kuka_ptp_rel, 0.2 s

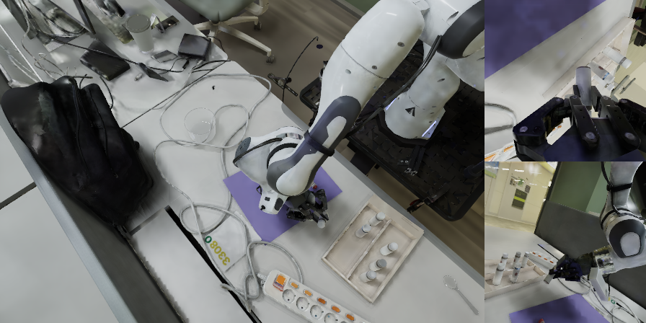R joints -15 36 3 -112 39 109 -97, 491 37 95, -31 68 -67, -74 28 62, 23. Camera 835 95 983, -29 -35 -89, -75 66 -1

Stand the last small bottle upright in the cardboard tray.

PTP_REL {A1 -0.59, A2 0.46, A3 1.98, A4 -0.21, A5 0.06, A6 -0.24, A7 -7.27}
GRIP(0.0)
